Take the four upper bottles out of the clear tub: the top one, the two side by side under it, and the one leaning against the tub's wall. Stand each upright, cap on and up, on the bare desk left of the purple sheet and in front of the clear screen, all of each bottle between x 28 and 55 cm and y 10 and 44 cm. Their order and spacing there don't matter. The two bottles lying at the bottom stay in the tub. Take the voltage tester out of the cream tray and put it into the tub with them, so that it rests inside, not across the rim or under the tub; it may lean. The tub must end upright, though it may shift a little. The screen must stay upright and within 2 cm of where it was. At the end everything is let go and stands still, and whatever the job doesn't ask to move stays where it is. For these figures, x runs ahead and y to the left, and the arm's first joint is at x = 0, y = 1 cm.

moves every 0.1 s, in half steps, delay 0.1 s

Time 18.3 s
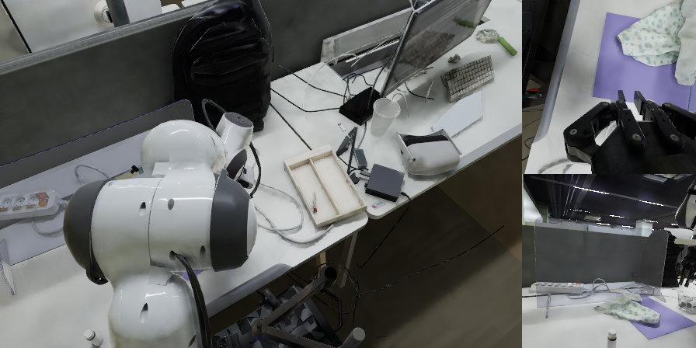C553 R458735389470593480432494573023e468600309

R617486637525500467500
R594514617522500473500
R574540599515502478500
R545570569510500484500
R523588548504500489500
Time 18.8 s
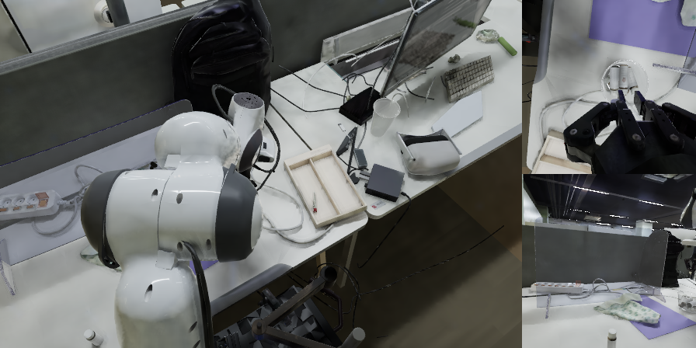C553 R479735412488599497432494573023e470604315

R508580529501500492500
R498564520
R494534515
R491512515
R491498515
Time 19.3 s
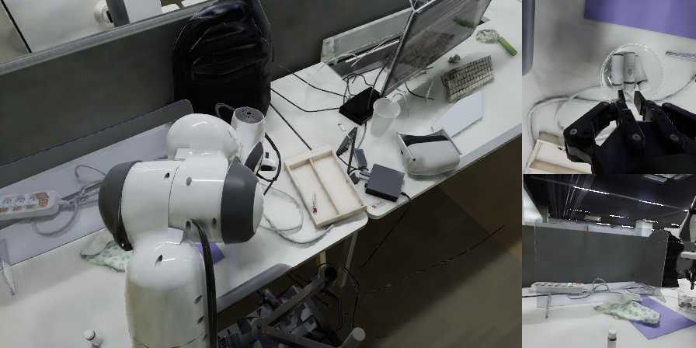C553 R481747414491600498432495573023e470609323

R492494512
R492494509
R491496507
R491498505
R494500502
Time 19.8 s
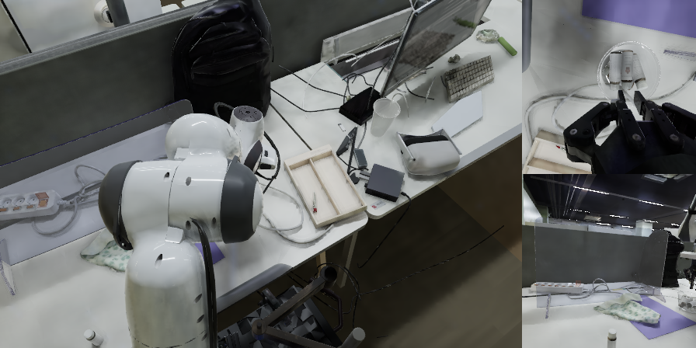C553 R481746415491600499432495573023e470610323

hold
hold
hold
hold
hold
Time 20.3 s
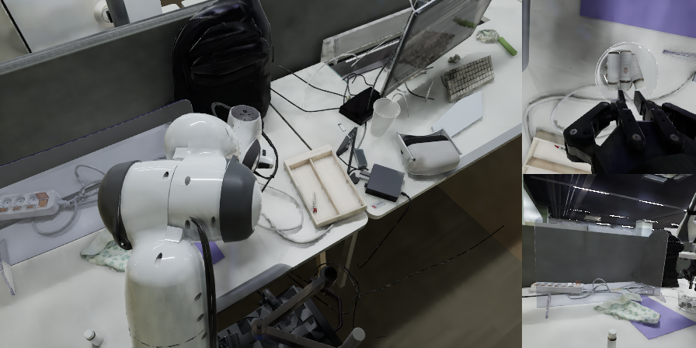C553 R480747416492600498432496573023e470610323

hold
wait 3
R502502499
R501506502
R500518503
R499528506497500500500
